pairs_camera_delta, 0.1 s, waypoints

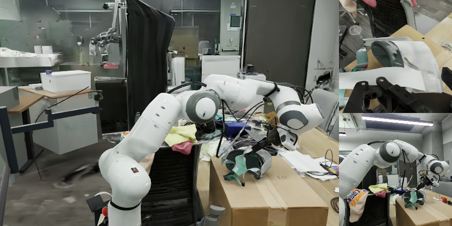R 367 170 1400, -60 53 59, 62 -15 77, 80. Camera 878, 0 -97 -26

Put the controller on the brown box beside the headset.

position x=+2 y=-41 z=-12 rotation rx=+0.0 ry=+0.3 rz=-0.6 grip=-3
